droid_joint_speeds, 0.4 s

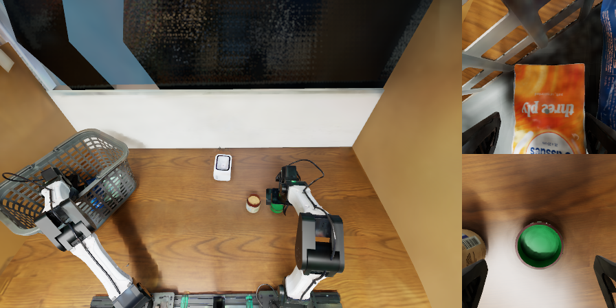R joints -5 100 63 -35 -1 1, 372 -281 84, 32 -2 -95, -8 -100 0, 96. L joints 44 144 123 -45 -1 22, 406 661 53, 27 30 -92, 41 -89 -17, 72. Camera -49 -47 916, 64 -1 -77, -2 -100 0

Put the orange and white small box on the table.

[0.00, 0.00, 0.00, 0.00, 0.00, 0.00, 0.00, 0.00, 0.00, 0.00, 0.00, -0.02, 0.00, 0.33]
